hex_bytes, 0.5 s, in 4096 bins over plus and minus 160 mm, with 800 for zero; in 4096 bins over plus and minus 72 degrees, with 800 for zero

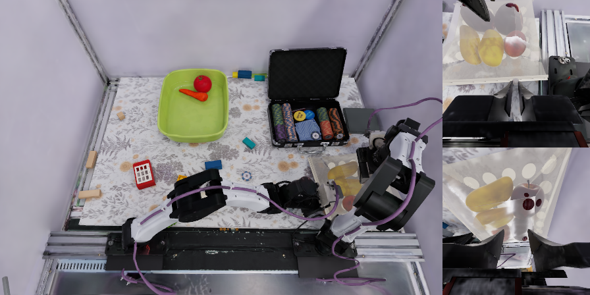R 486 858 380, 5 99 14, 100 -5 -1, 59. L 324 904 301, 89 45 7, 9 -1 -100, 15. Camera 950, -2 86 51, 100 2 0

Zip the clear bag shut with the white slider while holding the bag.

7FF80280080580380157D8037FD7FF7FE804800FFF
